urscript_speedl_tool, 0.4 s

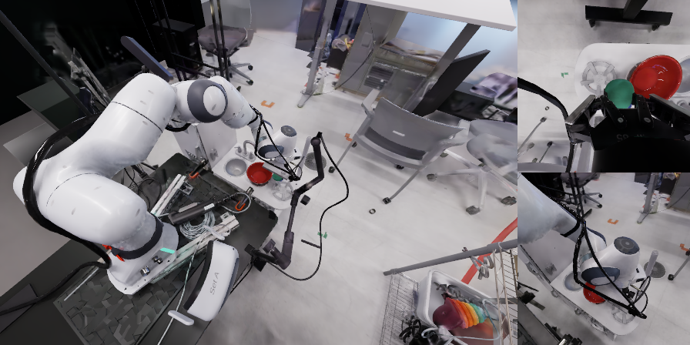R 118 897 589, -3 100 0, -86 -3 51, 48. Camera 1035, 1 83 56, 100 -1 0

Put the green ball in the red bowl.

speedl(in_tool([0.007, 0.113, 0.002, 0.01, 0.00, 0.30]), a=5)
rq_move(230)
